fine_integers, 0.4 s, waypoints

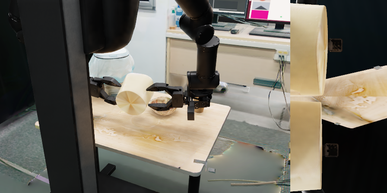R 250 -67 144, -32 94 -7, -28 -2 96, 85. L 233 46 145, 4 -100 -7, 27 8 -96, 86. Camera -789 -568 680, 82 40 -42, 44 -90 0
25027,-6703,14401,6751,-21730,-21110,8496,23288,4556,14479,2517,21412,-19861,8564

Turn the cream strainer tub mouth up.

24969,-6164,14823,11478,-21200,-20670,8013,23135,3462,14853,6156,21003,-18148,7970
